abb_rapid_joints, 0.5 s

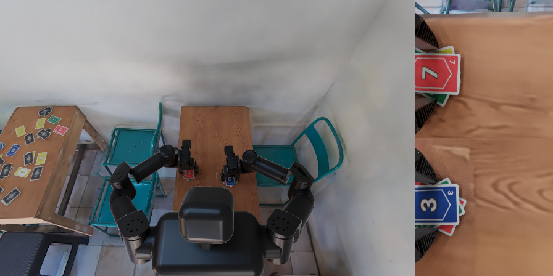R joints -62 -39 79 -96 -148 38 -79, 388 -120 9, 0 0 -100, 7 -100 0, 60. L joints -63 36 -77 -86 149 39 81, 431 121 8, 0 0 -100, 2 -100 0, 65. Camera -88 -17 1225, 53 2 -85, 0 -100 -2
T_ROB_R: MoveAbsJ [-61.7,-39.4,79.3,-96.1,-148.0,38.0,-78.5], vmax, fine, tool0;
T_ROB_R: g_MoveTo 59.9;
T_ROB_L: MoveAbsJ [-63.1,36.3,-77.3,-86.4,149.0,39.4,80.7], vmax, fine, tool0;
T_ROB_L: g_MoveTo 65.4;

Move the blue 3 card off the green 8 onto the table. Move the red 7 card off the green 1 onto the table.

T_ROB_R: MoveAbsJ [-66.2,-39.9,84.5,-96.8,-150.3,36.1,-76.7], vmax, fine, tool0;
T_ROB_R: g_MoveTo 45.2;
T_ROB_L: MoveAbsJ [-67.6,37.0,-83.5,-87.4,150.3,37.1,77.4], vmax, fine, tool0;
T_ROB_L: g_MoveTo 45.3;
